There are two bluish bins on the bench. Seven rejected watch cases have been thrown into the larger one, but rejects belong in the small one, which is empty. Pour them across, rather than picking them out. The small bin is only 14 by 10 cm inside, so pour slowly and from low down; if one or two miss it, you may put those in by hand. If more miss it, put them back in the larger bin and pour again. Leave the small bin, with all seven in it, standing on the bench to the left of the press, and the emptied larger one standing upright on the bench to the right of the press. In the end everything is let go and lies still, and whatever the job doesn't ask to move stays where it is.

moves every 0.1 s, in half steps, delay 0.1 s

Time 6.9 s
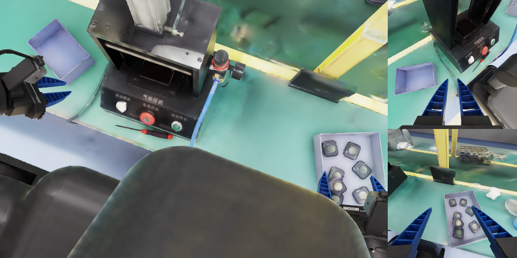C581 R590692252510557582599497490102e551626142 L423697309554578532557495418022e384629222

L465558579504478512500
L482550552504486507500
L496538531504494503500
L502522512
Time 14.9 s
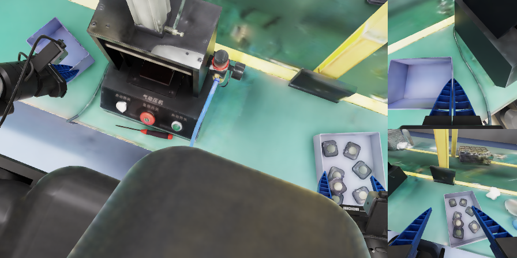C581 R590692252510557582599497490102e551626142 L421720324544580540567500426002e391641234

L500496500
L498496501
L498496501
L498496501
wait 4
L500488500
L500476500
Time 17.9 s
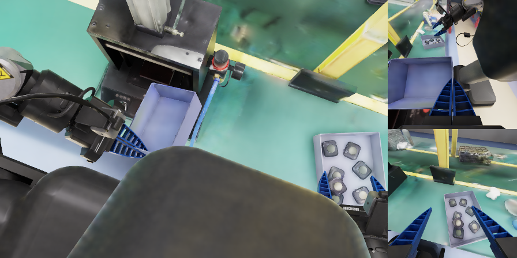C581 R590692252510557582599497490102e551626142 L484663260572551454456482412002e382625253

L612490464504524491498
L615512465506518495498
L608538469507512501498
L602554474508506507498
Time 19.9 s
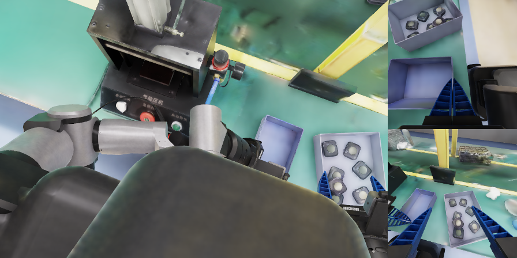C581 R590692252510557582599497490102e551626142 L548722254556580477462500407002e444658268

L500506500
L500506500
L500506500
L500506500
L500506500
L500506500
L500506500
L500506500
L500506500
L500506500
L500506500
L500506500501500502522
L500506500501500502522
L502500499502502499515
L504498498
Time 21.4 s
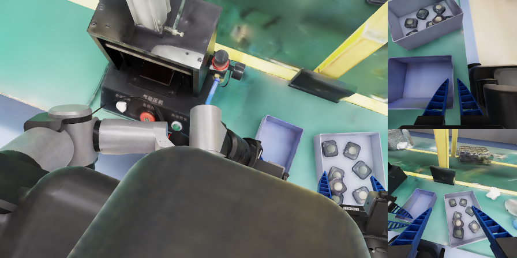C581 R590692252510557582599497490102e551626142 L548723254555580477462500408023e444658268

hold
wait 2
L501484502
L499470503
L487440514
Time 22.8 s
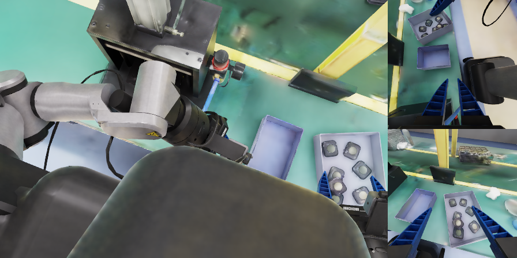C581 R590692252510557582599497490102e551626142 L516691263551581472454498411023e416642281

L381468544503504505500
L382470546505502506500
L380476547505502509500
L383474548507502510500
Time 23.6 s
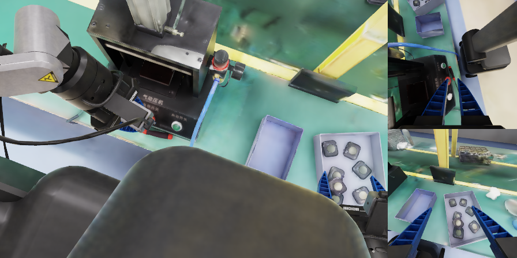C581 R590692252510557582599497490102e551626142 L469678281539589476449500414023e384602276

L447484523506498508500
L475492508e494472489
L490500503e497502495
hold
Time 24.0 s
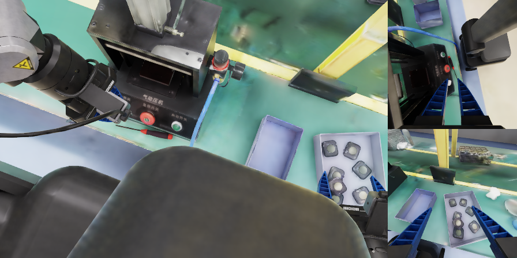C581 R590692252510557582599497490102e551626142 L463676284537591479450501414023e381590273

hold
hold
R497498504e503500501
R488496515505496502500e512500501
R475490529511490503500e526498502
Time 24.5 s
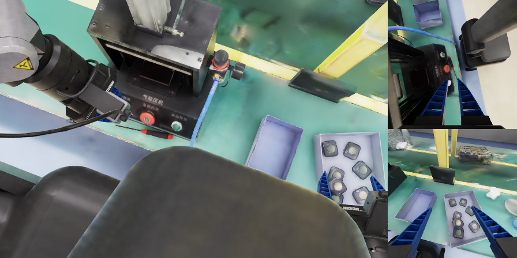C581 R589691254509555583600498491102e553626142 L463676284536591479450500414023e381591273

R467490535512486505500e540496504
R462488540513484507500e551494507
R460490541513486507500e557492511
R464496535510488506500e563490512
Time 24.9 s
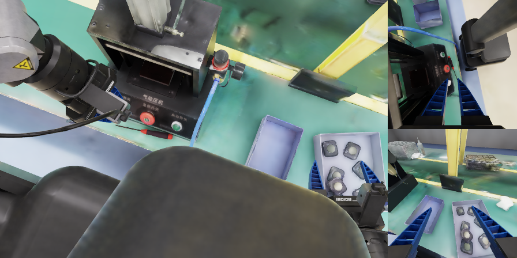C581 R582688262498547588600502501102e562625143 L463676284536591479450500414023e381591273

R467506528505488506500e567486517
R478518518502492504500e569484520
R488528506496494502500e568480523
R497542495489496501500e565478525
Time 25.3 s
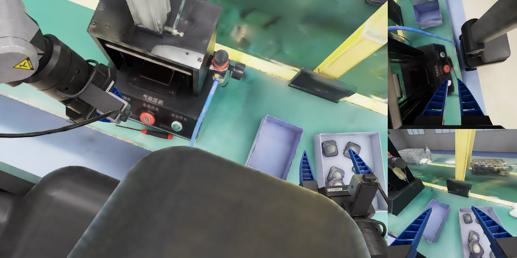C581 R578691266492545589600506506102e575622147 L463676284536591479450500414023e381591273

R508550485486498498500e561476527
R517554476482500496500e557474527
R524556467478500493500e550474526
R524552465479500491500e542476523
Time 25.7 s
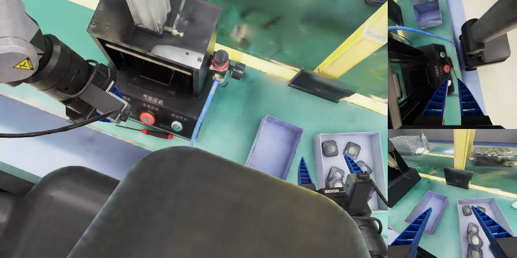C581 R581702261493555583600504505102e586617152 L463676284536591479450500414023e381591273

R525546466482500491500e531482520
R519534472486500494500e524486515
R513520482491500496500e514490509
R505508493e505496504
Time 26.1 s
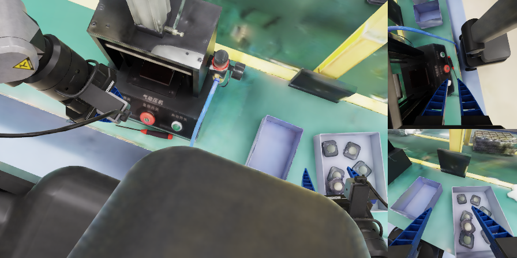C581 R585709256497564577600500504102e591614155 L463676284536591479450500414023e381591273

hold
hold
hold
hold
R501500502500500500460
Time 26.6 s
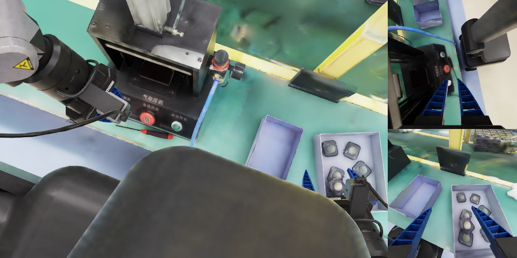C581 R586709255497564577600500504102e592613155 L463676284536591479450500414023e381591273

R501502502500500500460
R501504506497500499460
R500506509497500499460
R498508513498500501468
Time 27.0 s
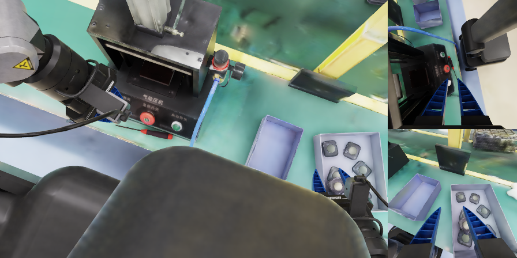C581 R586710256497565576600499505039e594613157 L463676284536591479450500414023e381591273

R499512512498500501485
R502520512
R502528512
R498540513
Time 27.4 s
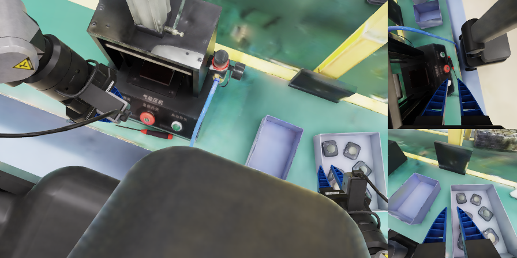C581 R586714258497566575600499504024e595617160 L463676284536591479450500414023e381591273

R498548513
R497538511
R497524508
R498510505500500500476
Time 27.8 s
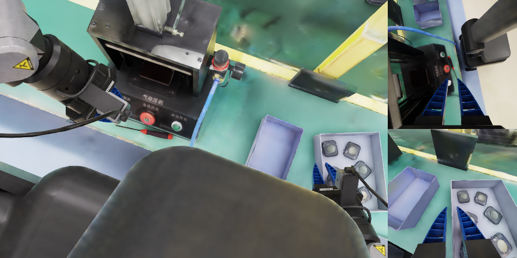C581 R586721260497566575600499504024e592623162 L463676284536591479450500414023e381591273

R499504503500500500476
R498500501500500500490
hold
hold
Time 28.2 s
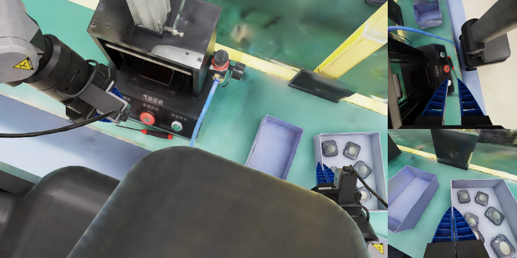C581 R586722260497566575600499504002e593623162 L463676284536591479450500414023e381591273

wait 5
R498482501
R498464501
R503456501
R503456501
R504472503
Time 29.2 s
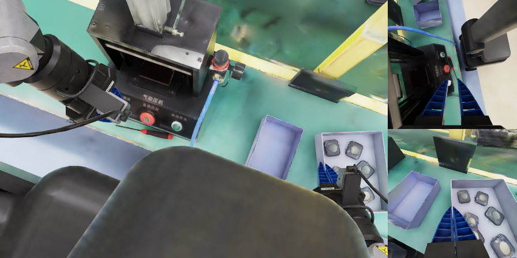C581 R585714260497566575600500504002e596618162 L463676284536591479450500414023e381591273

R504490503
R504498500
R505498502
R504498503
R504498503
R504498503
hold
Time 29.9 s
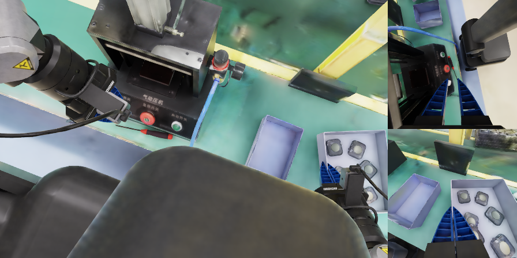C581 R586713260497566575600500505002e597616163 L463676284536591479450500414023e381591273

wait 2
R497496506498506501499
R490492512497512504499
R473480530495522507499
R465472541489530510499
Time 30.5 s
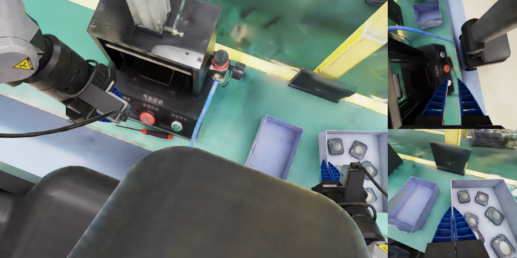C581 R585712262505569573600502492002e599616167 L463676284536591479450500414023e381591273

R451462553487528514499
R449456558486530516499
R438452564485526519499
R428452565484524522499
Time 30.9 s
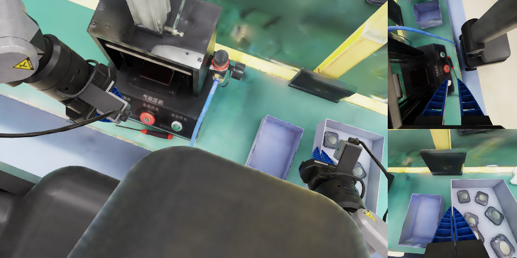C581 R576706271512579560594510467002e603622180 L463676284536591479450500414023e381591273

R424450558483522523499
R419448552480520526499
R418440543481516528499
R420434537483516527499
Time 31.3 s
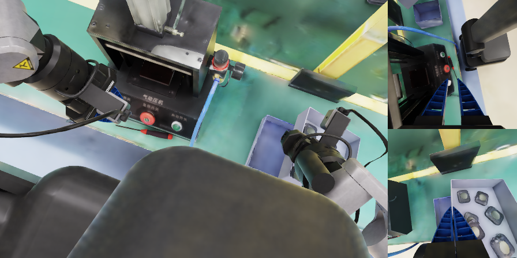C581 R561697279505590543584520450002e601631199 L463676284536591479450500414023e381591273

R421434521484516529499
R417434510483514532499
R423438500484512533499
R427438498487512536499e503484541
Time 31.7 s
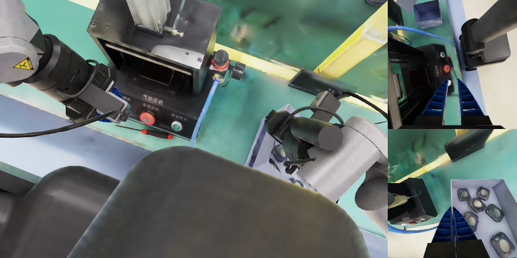C581 R544684279487595530572529437002e598634213 L463676284536591479450500414023e381591273

R436450495490514537499e513478516
R448458500493514535499
R459466499499516537499
R468472499502518538499
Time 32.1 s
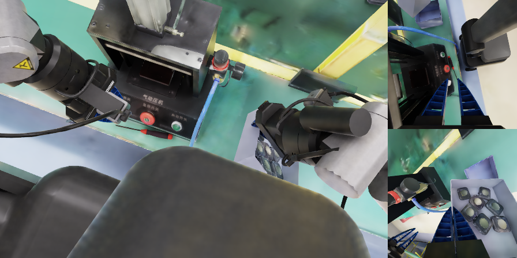C581 R532675279465589528554544429002e598633213 L463676284536591479450500414023e381591273

R497478504504524534499
R524482515507530530499
R533488521508532528499
R532492526508532528499
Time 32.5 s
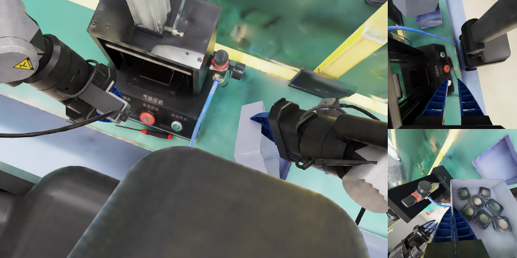C581 R534670282452578541528558423002e597636199 L463676284536591479450500414023e381591273

R526496529509532527499e483512437
R518496531510530528499e474518441
R512500528510528528499
R509502527510528528499
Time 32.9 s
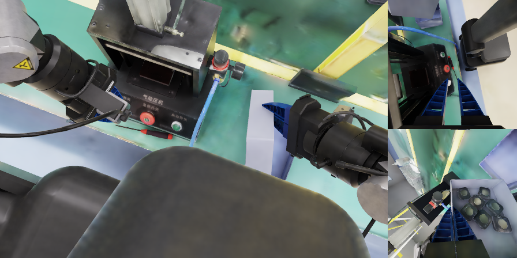C581 R539669290449564558499567426002e593639187 L463676284536591479450500414023e381591273

R505504518507520521499
R501502511505512513499
R498500505504506507499
hold
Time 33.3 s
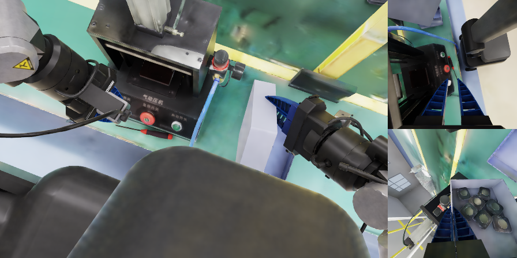C581 R540669292449556566485569429002e587643182 L463676284536591479450500414023e381591273

hold
R496496502
R496496502
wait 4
R502500499499500503499
R506500499501502506499
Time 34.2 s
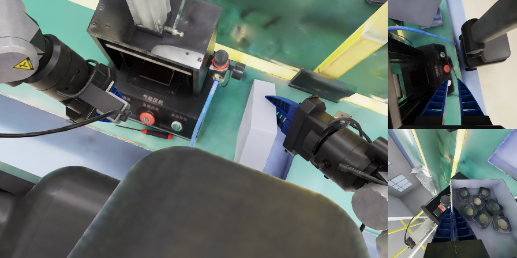C581 R539669292448555566484569429002e586643181 L463676284536591479450500414023e381591273

R521504498503504510499
R529506496504506516499
R534510496504508516499
R533510494503508514499
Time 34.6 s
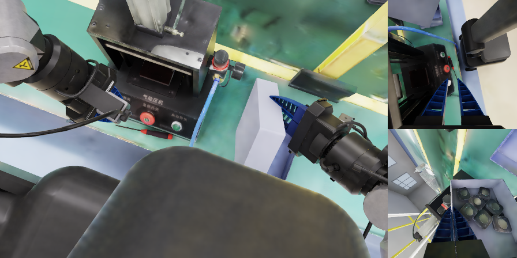C581 R543669292445547569475570433002e585643177 L463676284536591479450500414023e381591273

R528508492502506512499
R524508494501504511499
R522508495501504511499
R523506492501504511499
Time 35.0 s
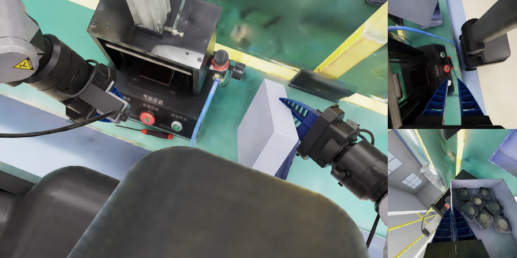C581 R548669291443540572467569435002e582643175 L463676284536591479450500414023e381591273

R523506492501504511499
R523508492501504511499
R523508492501504511499
R522510491501504511499
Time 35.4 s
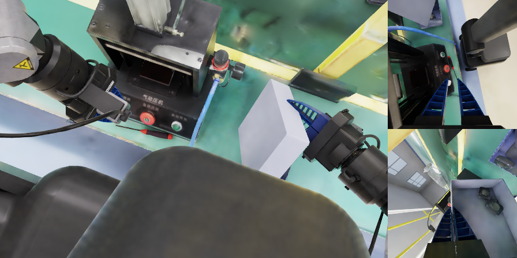C581 R552669290442534574460567438002e580644173 L463676284536591479450500414023e381591273

R528510488503506514498
R535512484504508516499
R548516479507510521499
R557518475508510525499
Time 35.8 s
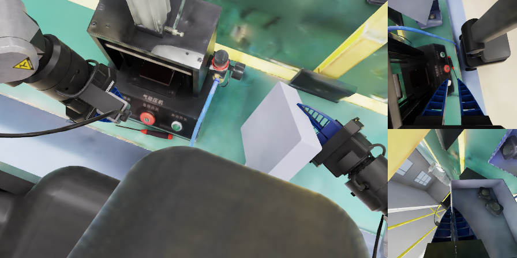C581 R558670288441522578449565443002e576646173 L463676284536591479450500414023e381591273

R562524472509512527499
R559522471511512526499
R557524470512514528499
R557526470512514528499
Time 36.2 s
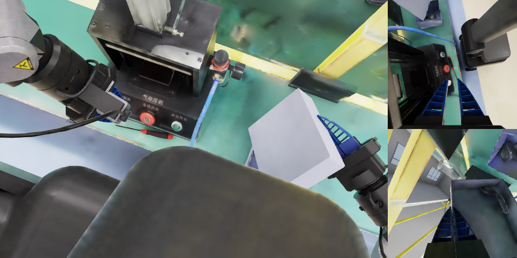C581 R570674282446504584433558454002e571650176 L463676284536591479450500414023e381591273

R551528469512514528499
R547528469512516528499
R533522476508512520499
R522516486506506512499
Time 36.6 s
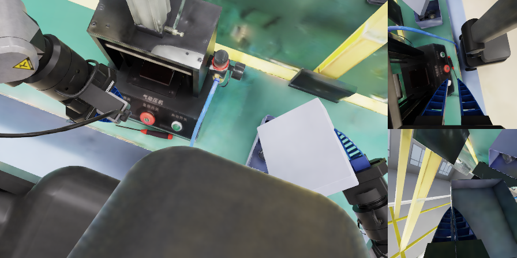C581 R579678276455488588419548466002e570652181 L463676284536591479450500414023e381591273

R511506494503502505499
R504502498
hold
R500502496
